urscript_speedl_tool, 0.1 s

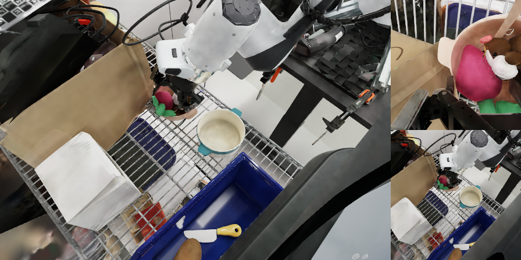R -80 553 377, -45 89 10, 72 42 -55, 70. Camera 611, 0 89 45, 100 0 0

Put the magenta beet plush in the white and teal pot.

speedl(in_tool([0.001, -0.002, -0.005, 0.00, 0.00, 0.00]), a=5)
rq_move(52)
